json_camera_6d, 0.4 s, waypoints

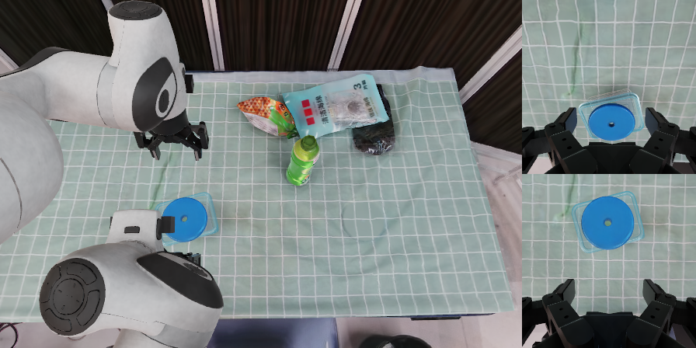R -180 163 630, -1 15 99, 100 -1 1, 78. L -182 -41 715, -4 55 83, 100 1 4, 78. Camera 842, 2 -37 -93
{"right": {"position": [-0.180, 0.163, 0.630], "rotation": [-0.007, -0.989, 0.150, 1.000, -0.006, 0.007], "gripper": 0.078}, "left": {"position": [-0.182, -0.041, 0.715], "rotation": [-0.014, -0.835, 0.550, 0.999, 0.011, 0.043], "gripper": 0.078}}

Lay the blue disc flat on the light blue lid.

{"right": {"position": [-0.182, 0.161, 0.630], "rotation": [-0.006, -0.989, 0.149, 1.000, -0.003, 0.016], "gripper": 0.078}, "left": {"position": [-0.181, -0.040, 0.712], "rotation": [-0.009, -0.834, 0.551, 1.000, 0.010, 0.030], "gripper": 0.078}}
